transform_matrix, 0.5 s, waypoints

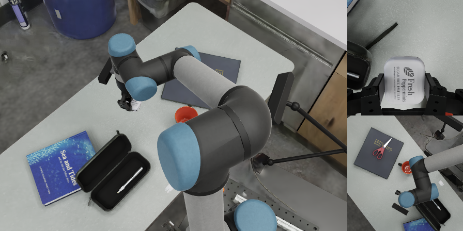R 535 -178 223, -1 0 -100, 20 -98 0, 46. Camera 51 342 1304, 26 -43 -86, -85 -52 0
matrix: 0.979 0.205 -0.009 0.535 0.205 -0.979 0.001 -0.178 -0.008 -0.003 -1.000 0.223; gripper: 0.046

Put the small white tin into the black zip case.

matrix: 1.000 -0.019 -0.001 0.497 -0.019 -1.000 -0.001 -0.015 -0.001 0.001 -1.000 0.212; gripper: 0.006
